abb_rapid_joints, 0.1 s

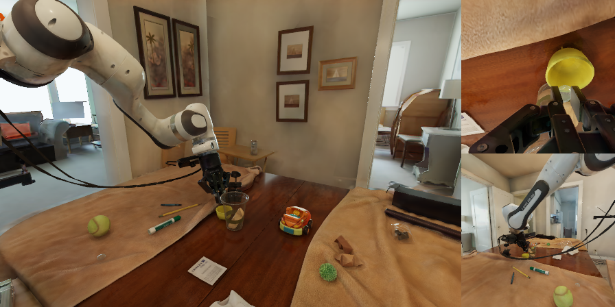R joints 43 44 -30 -94 -3 125 111, 645 124 76, -1 -41 -91, 100 1 -1, 17. Camera 192 -445 445, 64 72 -27, 75 -66 -1
MoveAbsJ [42.8,44.3,-29.9,-93.9,-3.0,125.0,110.9], vmax, fine, tool0;
g_MoveTo 17.2;

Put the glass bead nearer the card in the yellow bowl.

MoveAbsJ [41.8,47.2,-29.5,-91.9,-2.5,126.4,111.5], vmax, fine, tool0;
g_MoveTo 0.0;
